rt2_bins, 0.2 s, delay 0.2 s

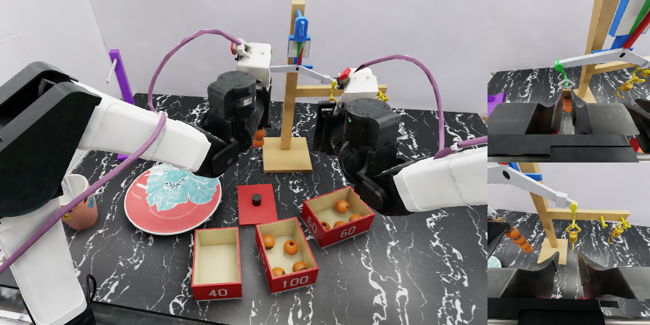R 439 -71 165, 98 18 -10, 19 -98 1, 42. L 464 81 198, 100 -8 -4, -8 -100 -1, 15. Camera -106 12 552, 72 13 -68, 16 -99 -2

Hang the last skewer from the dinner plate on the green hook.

0 128 128 128 128 128 128 136 128 128 128 129 127 127 255
